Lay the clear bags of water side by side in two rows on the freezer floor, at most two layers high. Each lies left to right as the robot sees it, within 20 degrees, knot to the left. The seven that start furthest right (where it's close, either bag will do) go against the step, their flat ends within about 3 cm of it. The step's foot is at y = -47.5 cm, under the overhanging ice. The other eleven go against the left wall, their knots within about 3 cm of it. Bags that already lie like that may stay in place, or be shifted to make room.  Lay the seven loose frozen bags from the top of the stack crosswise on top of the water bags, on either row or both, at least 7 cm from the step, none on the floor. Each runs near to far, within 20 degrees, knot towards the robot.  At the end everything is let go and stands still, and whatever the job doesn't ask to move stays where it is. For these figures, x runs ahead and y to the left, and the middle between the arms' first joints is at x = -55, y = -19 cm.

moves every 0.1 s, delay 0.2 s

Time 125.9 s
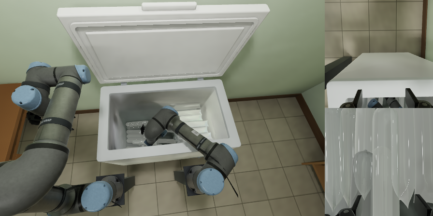C567 R480902321478589460501541591074 L391699305500600500489500599064

R497516491
R497514492
R498512493
R498511493
R498511494
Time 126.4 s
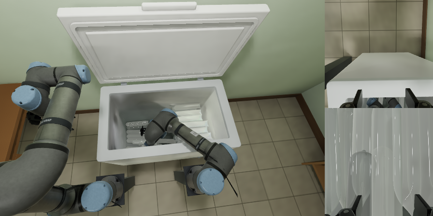C567 R479906319478589460501541591074 L391699305500600500489500599064

R499508495500500499478
R499506495500500499478
R500504496500500499460
R501503497500500499460
R501502497500500500460
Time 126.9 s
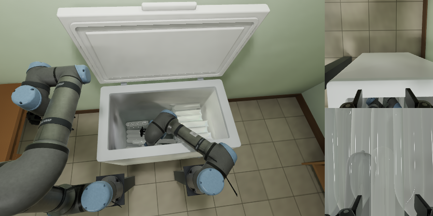C567 R478909318479589460501541591064 L391699305500600500489500599064

R501502498500500500460
R501502498500500500460
R501501497499500500460
R501501498499500500460
R501501498499500500461
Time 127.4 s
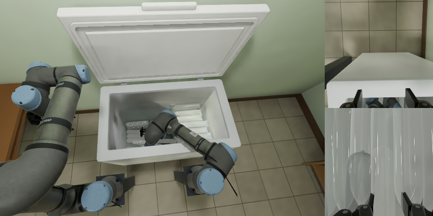C567 R478909318479589461501540591040 L391699305500600500489500599064

R501501498
R501501498
R501501498
R501501498
R502496500
R503490503
R505485505
R506481508
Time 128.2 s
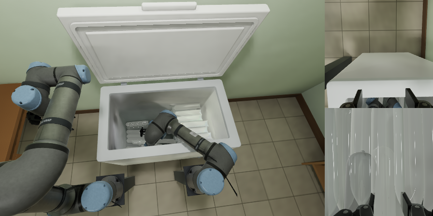C567 R478909318479589460501541591039 L391699305500600500489500599064

R504478511
R504477512
R503482510
R501487507
R500492505
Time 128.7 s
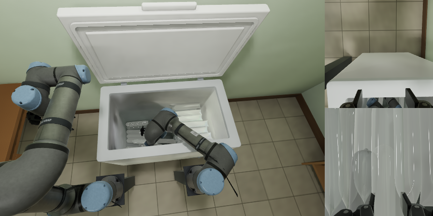C567 R480903320479589460501541591039 L391699305500600500489500599064

R499495504
R499496503
R499497502
R499498502
hold
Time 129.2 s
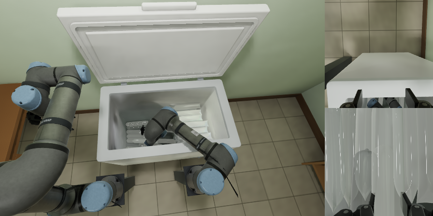C567 R480901321479589460501541591039 L391699305500600500489500599064

hold
hold
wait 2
R487500522507499502490
R457494570521496506490
R428482618535495509490
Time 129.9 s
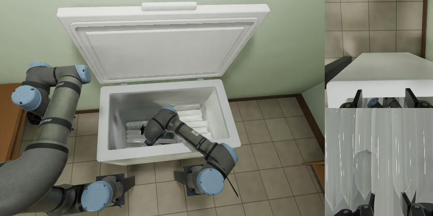C567 R480901321479589460501541591039 L391699305500600500489500599064

R434482607532495509490
R436476604531496508490
R456481571521497506490
R472486545514499504490
R484492525508499502490
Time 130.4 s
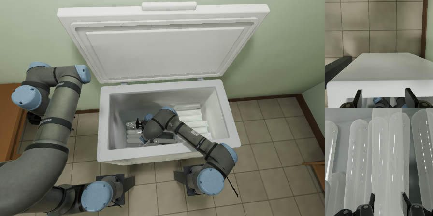C567 R464898347473595484495515599039 L391699305500600500489500599064

R491496512504500501490
R495498505
R497499502
hold
hold
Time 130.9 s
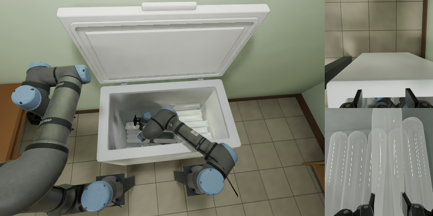C567 R458895356470595493494506600039 L391699305500600500489500599064

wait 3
R501506500
R501512500
R501518500
R502524499
R502520499
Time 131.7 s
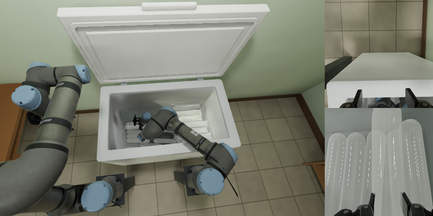C567 R458895357470595493494505600039 L391699305500600500489500599064

R502520499
R502521499
R501523499
R501525499
R501520499
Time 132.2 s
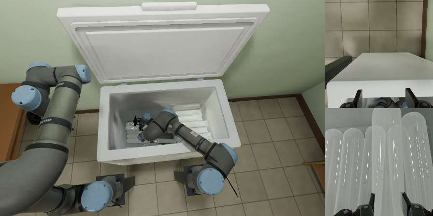C567 R458902357470595493494505600039 L391699305500600500489500599064

R502517499
R502514499
R502513499
R502512499
R502510499500500500518
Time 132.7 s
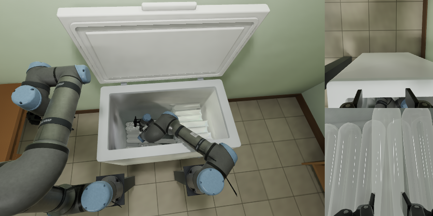C567 R458907357470595493494505600039 L391699305500600500489500599064

R502507499500500500518
R502505499500500500518
R502503499500500500518
R502502499500500499517
R502502499
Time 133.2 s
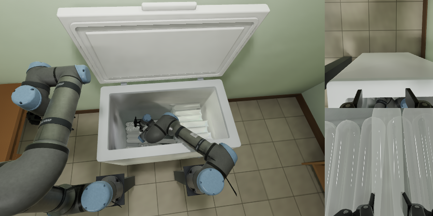C567 R457909357470595493494505600053 L391699305500600500489500599064

R502502499
R502502499
R502502499
hold
hold
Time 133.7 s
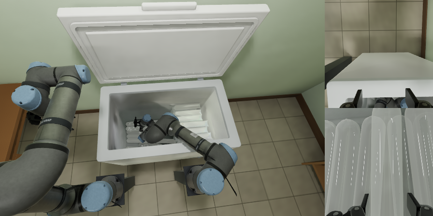C567 R458909357471595493494505600056 L391699305500600500489500599064

hold
hold
R501493501
R503488501
R504482501
R504477504
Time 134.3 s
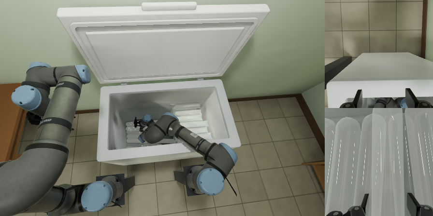C567 R459910356471596493494506600056 L391699305500600500489500599064

R503480503
R504479503500500501508
R504478503500500501508
R505476504500500501508
R505475504500499501508
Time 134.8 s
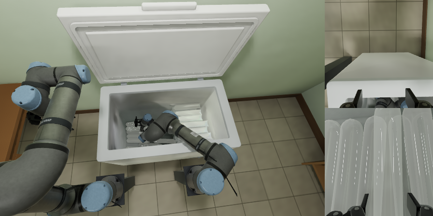C567 R460905356471596493494505600056 L391699305500600500489500599064

R505476504
R505476503
R505476503
R505475503
R505474503
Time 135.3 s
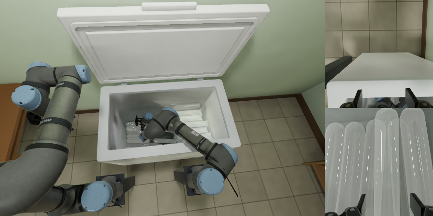C567 R462898357471595493493506600064 L391699305500600500489500599064

R504476503
R503482503
R501487503
R500492502
R499494502
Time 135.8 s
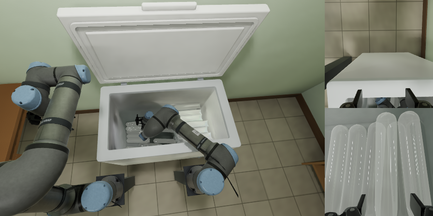C567 R464892357471595493493506600064 L391699305500600500489500599064

R499496502
R498497502
R499498502
hold
hold
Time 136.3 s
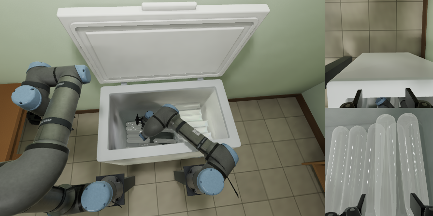C567 R464890358471595493493505600064 L391699305500600500489500599064

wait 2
R504503490497500498500
R515508467489500494500
R531512435478500487500
R548510404467501481500
R559504384461502477500
R549500405468502481500
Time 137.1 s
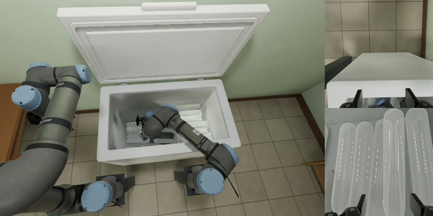C567 R469892349477596482494517598064 L391699305500600500489500599064

R549493409470502481500
R539490429476502485500
R528491449483501489500
R518493468489501493500
R509496482494501496500
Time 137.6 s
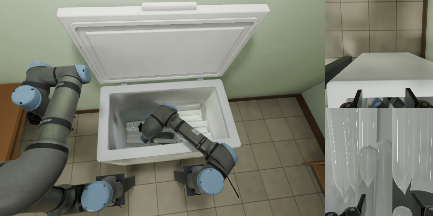C567 R482892323493589454501546589064 L391699305500600500489500599064

R505498491497500498500
R502499495
R501500497
hold
hold
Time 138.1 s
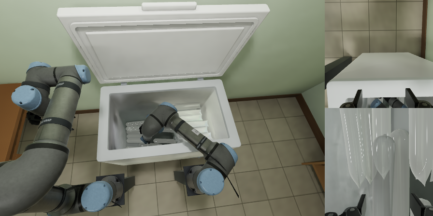C567 R486891317497585448504552585064 L391699305500600500489500599064

hold
hold
hold
R500505498501500500513
R500511495501500499512
R500516492501500499512
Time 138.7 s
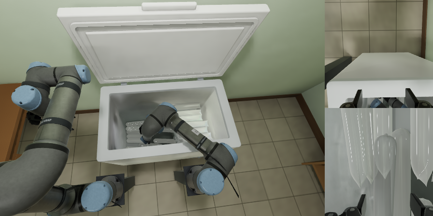C567 R486891317497585448504552585064 L391699305500600500489500599064

R502521490501500498512
R502522489501500498505
R502522489
R502522489
R501522488
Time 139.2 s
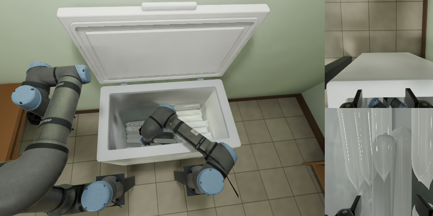C567 R485895315498586449504551586076 L391699305500600500489500599064

R501522488
R501523487
R501523487
R501523487
R501522487
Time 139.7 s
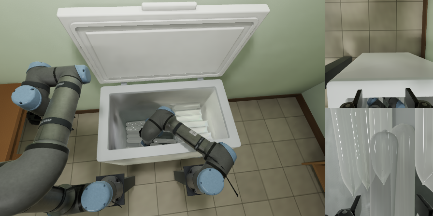C567 R485901312498586449505551586076 L391699305500600500489500599064

R501519489
R501516490
R501513492
R501511493
R501510494
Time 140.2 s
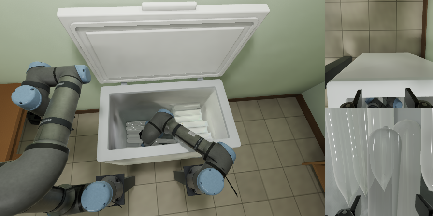C567 R485907308498586449505551586076 L391699305500600500489500599064

R501510494
R501506493501500500476
R501503492501500500476
R501501493501500500460
R502500494500500500460
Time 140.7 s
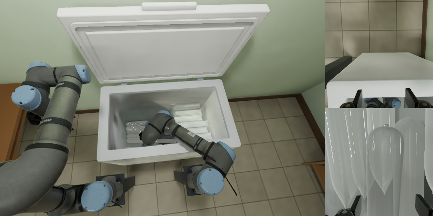C567 R485909307498586449504551586076 L391699305500600500489500599064

R502500496500500500460
R502500496499500499460
R502500497499500499460
R503498501500500499460
R503499501500500499460
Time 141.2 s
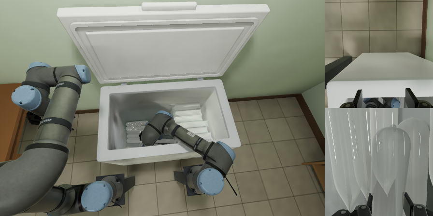C567 R485909305498586450504550586043 L391699305500600500489500599064

R502499501500500499460
R502499501
hold
hold
hold
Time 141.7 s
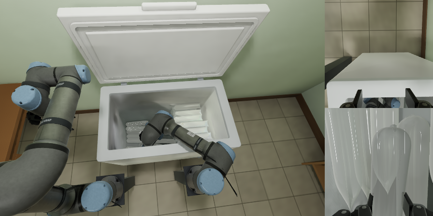C567 R485909305499586450504550586042 L391699305500600500489500599064

R501495504
R501490507
R501485510
R500481512
R500480513
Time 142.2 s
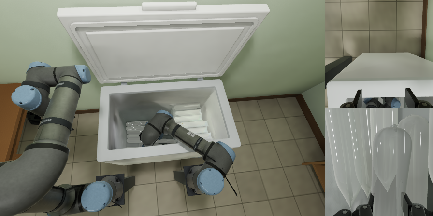C567 R486907306499586450505550586040 L391699305500600500489500599064

R500479513
R500483510
R500488507
R500493504
R500496502
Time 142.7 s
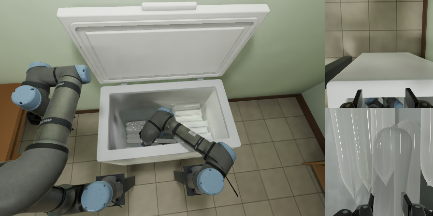C567 R486902310499586450505550586040 L391699305500600500489500599064

R499498501
hold
hold
hold
hold
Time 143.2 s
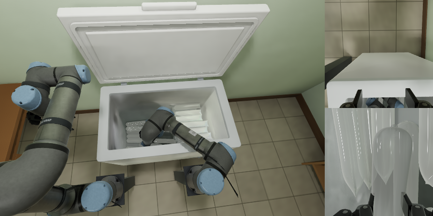C567 R486901310499586450505550586040 L391699305500600500489500599064

R502496503501500499490
R505491505503499498490
R507487508504499497490
R509484510505499497490
R509484510505499497490
R511487512506498496490
R513490514506498496490
R515493516507498495490
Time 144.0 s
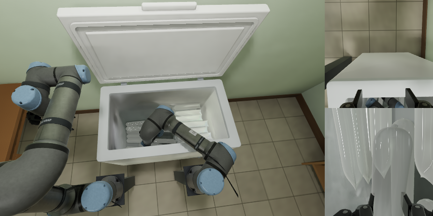C567 R488897313502588453505547588040 L391699305500600500489500599064

R517495517507498495490
R518497517507498495490
R519497518507498495490
R517498516507498495490
R517499516507498495490
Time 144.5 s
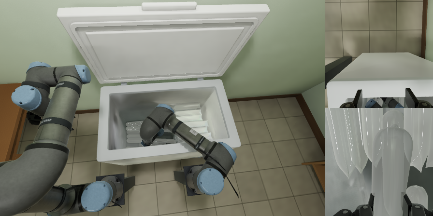C567 R492895317507591459505541591040 L391699305500600500489500599064

R517500516507498495490
R517501516507498495490
R518502517507498495490
R518503518508498495490
R519503518508497494490
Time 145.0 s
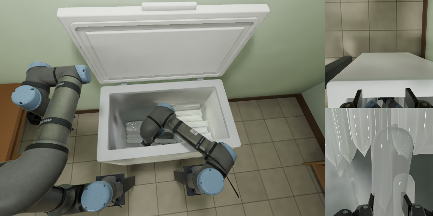C567 R497895322513593466505534594040 L391699305500600500489500599064

R516503516507498495490
R517503516507498495490
R517503516507498495490
R518504516507498495490
R519505516507498495490
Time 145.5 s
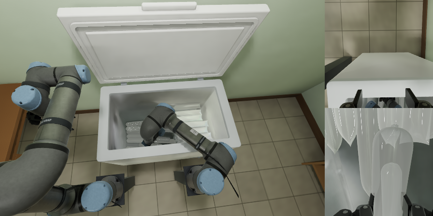C567 R503895328519595474504525597040 L391699305500600500489500599064

R520506516507498495490
R521506516507498494490
R519506514506498495490
R518507514506498495490
R518508514506498495490
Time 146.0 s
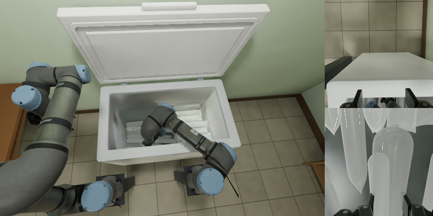C567 R508896333524595482503518598040 L391699305500600500489500599064

R518509515506498496490
R519509515505498496490
R519509516505498496490
R520509516505498496490
R516508513505499496490
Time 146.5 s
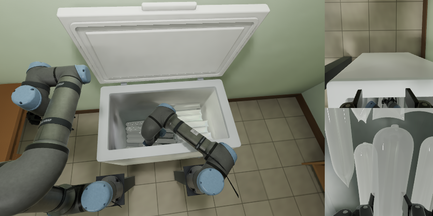C567 R513898337529595488502512599040 L391699305500600500489500599064

R513512508503499497490
R510516504502499498490
R508520501
R508523499
R507522499
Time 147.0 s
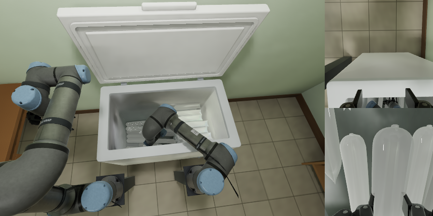C567 R516902341531595492501508600040 L391699305500600500489500599064

R507523498
R506524498
R506525498
R506525498
R506523498
